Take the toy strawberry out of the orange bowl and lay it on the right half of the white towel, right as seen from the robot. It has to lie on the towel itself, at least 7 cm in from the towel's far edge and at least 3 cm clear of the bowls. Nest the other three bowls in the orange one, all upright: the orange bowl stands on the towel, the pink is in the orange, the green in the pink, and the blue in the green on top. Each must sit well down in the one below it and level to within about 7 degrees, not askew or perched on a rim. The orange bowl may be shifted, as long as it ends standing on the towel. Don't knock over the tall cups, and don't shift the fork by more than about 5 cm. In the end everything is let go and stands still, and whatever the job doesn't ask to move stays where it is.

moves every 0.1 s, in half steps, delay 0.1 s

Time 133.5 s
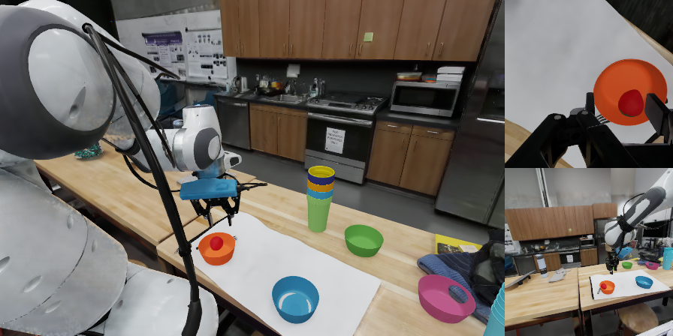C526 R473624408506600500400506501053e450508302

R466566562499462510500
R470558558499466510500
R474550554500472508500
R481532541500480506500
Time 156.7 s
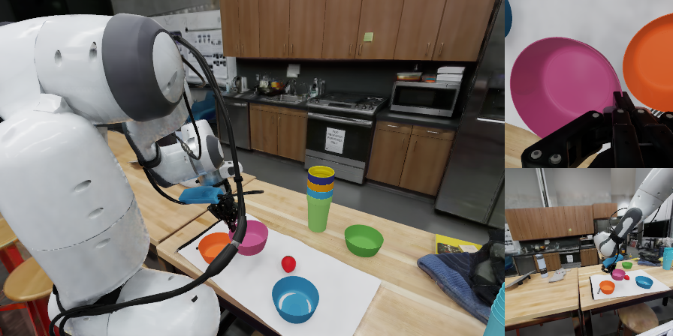C526 R479635416525596488416528547002e457507324

R405502532497504506498
R414504529496504507497
R426504525496504507498
R448504518496504507498
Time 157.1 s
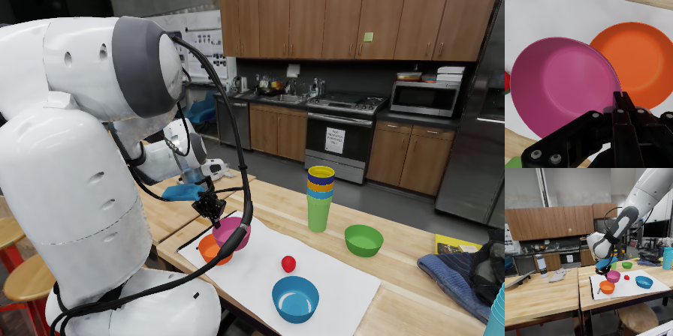C526 R467634420526596489416528547002e456508326

R453504515494504506498
R456502513494504506498
R456502513496502507498
R458502511496502507498
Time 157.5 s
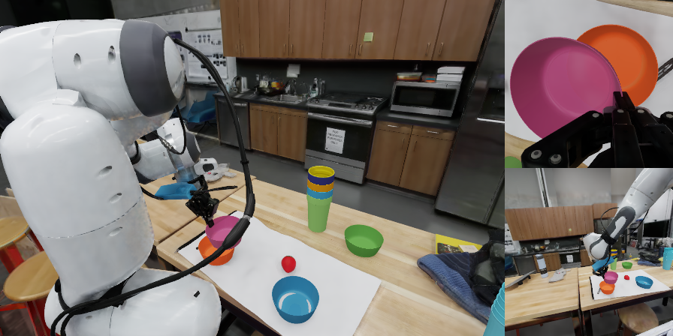C526 R462635422526596489416528547002e456508328

R462502510496502507498
R463502508496504507498
R463502508496504507498
R462502507494504506497
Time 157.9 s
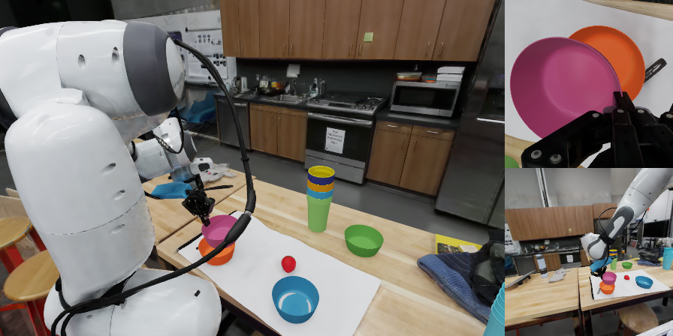C526 R459635424526596489416528547002e455508330

R469502506494502506498
R473502504496502507498
R477502503496502507498
R482502501496504507498
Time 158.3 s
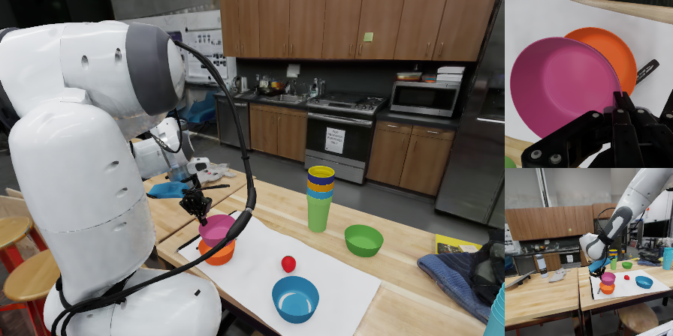C526 R457635424526596489416528547002e455509331

R482502501496504507498
R482502501496502507498
R484500501496502504498
R490500501
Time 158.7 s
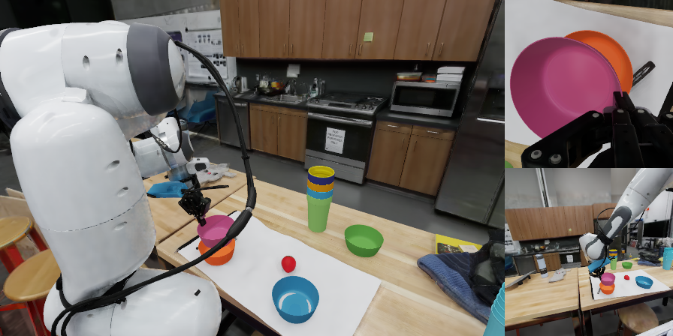C526 R455635424524596488417527548002e455509331

R496500501
hold
hold
hold
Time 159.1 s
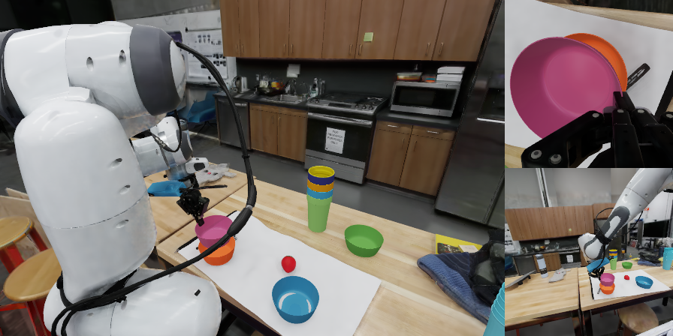C526 R454635424523596487417527548002e455509332

hold
hold
hold
hold
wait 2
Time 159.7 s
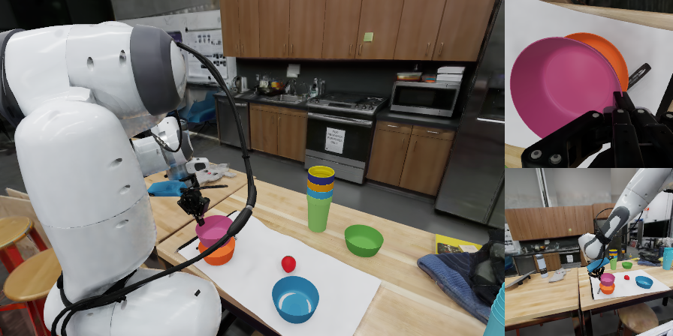C526 R455635424523596487416527548002e455509333

R500528500
R500558503
R500564503
R501568504
R506564506
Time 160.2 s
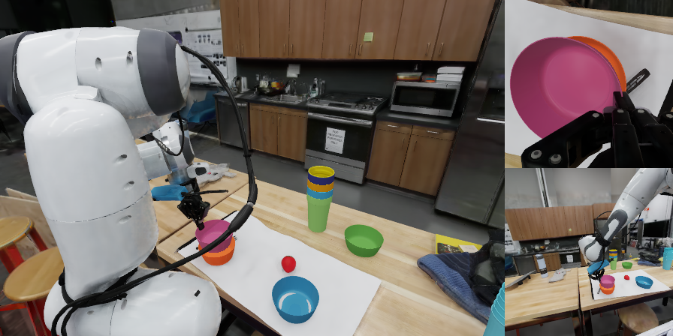C526 R454640424522596485416526547002e456510336

R506550506506500497498
R506540506507500496498
R504526504507502496498
R506518503506502494498
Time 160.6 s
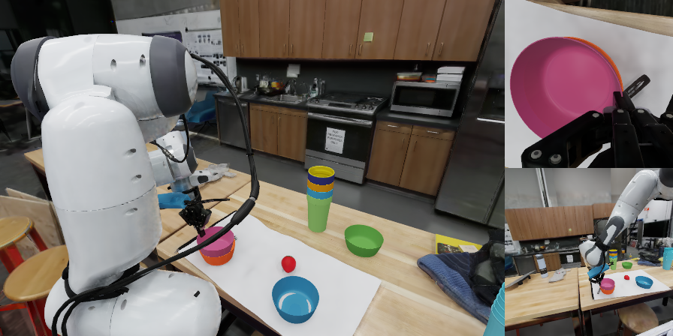C526 R454647424521597484415526546002e457511341

R506512503506502494498
R507510504507502496498
R507510504507502496518
R507510504507502496518
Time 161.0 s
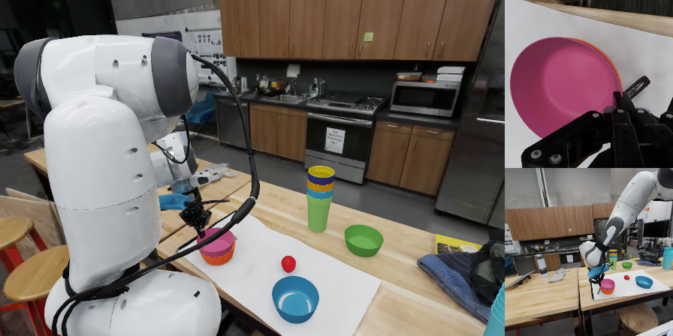C526 R454647424521597484415526546003e457512341

R506510500506502494516
R504508499503502497506
R501480501
R499452507
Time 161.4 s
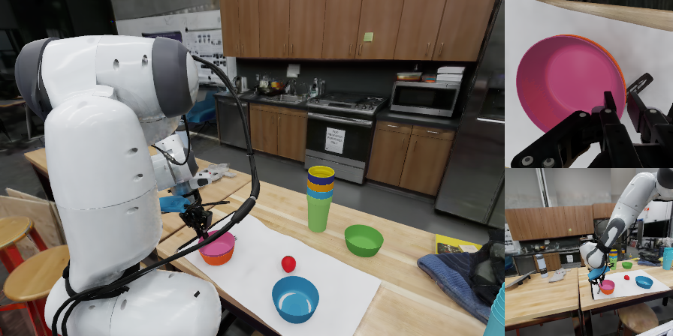C526 R455648425523596486416526548020e457511341

R524438507500498500522
R549430504500498500523
R575442499497494500519
R591458492496490501510
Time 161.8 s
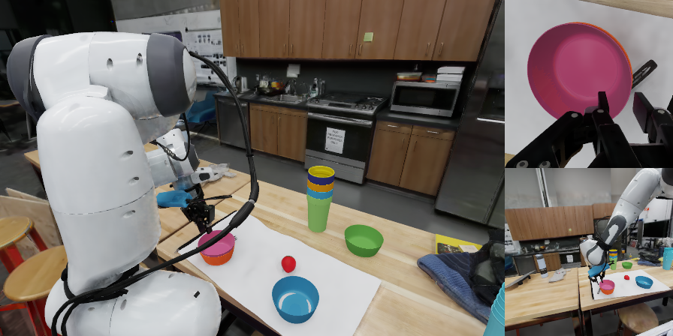C526 R458643427524596489417526548035e457511339

R593472489494488503500
R596482486494484503500
R596488486496480501500
R593490489499478501500
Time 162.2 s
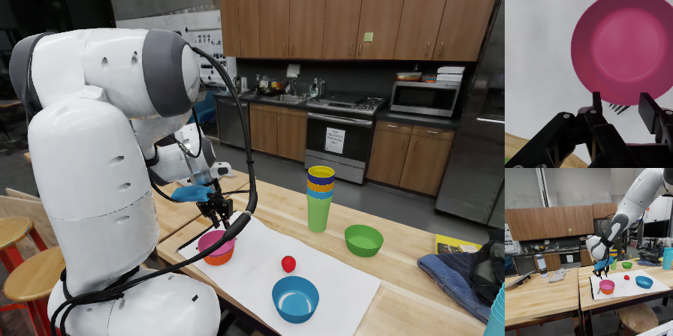C526 R473640427524596488415526545042e459510336

R593490489499478501500
R592490491499478501500
R592490491500478500500
R593490492500478500500
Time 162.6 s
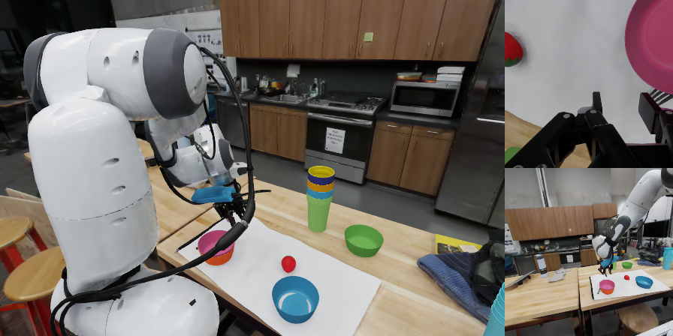C526 R487641426524596489412527538042e462510336

R593492492499478501500
R592492493499478501500
R592494496500478503500
R593498498499478501500
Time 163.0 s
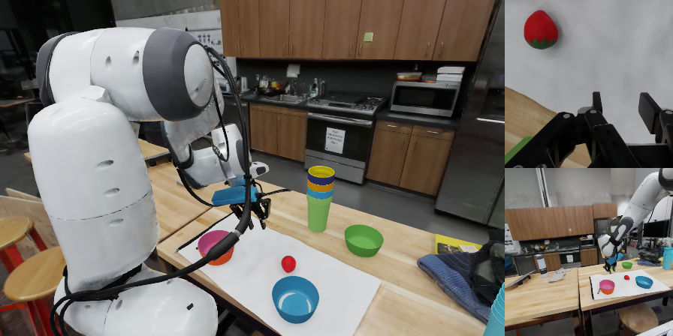C526 R502640425525596492409527531042e464510335

R593500500499478501500
R596502503499478501500
R599502506499476501500
R599500509499478501500
